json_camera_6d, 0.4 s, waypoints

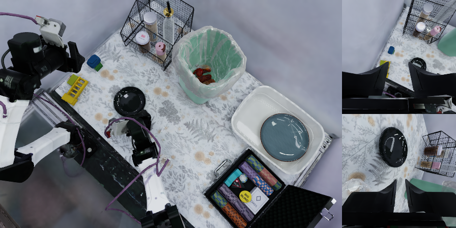R -121 4 887, -32 -56 77, 17 -83 -53, 26. L -342 -205 735, 25 -62 74, 96 28 -8, 59. Camera 963, 0 -24 -97
{"right": {"position": [-0.121, 0.004, 0.887], "rotation": [-0.931, 0.041, -0.362, 0.169, -0.831, -0.530], "gripper": 0.026}, "left": {"position": [-0.342, -0.205, 0.735], "rotation": [0.161, -0.732, -0.662, 0.956, 0.283, -0.080], "gripper": 0.059}}

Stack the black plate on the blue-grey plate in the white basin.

{"right": {"position": [-0.202, 0.049, 0.874], "rotation": [-0.925, 0.076, -0.373, 0.156, -0.817, -0.555], "gripper": 0.027}, "left": {"position": [-0.342, -0.205, 0.735], "rotation": [0.162, -0.732, -0.662, 0.956, 0.284, -0.080], "gripper": 0.059}}
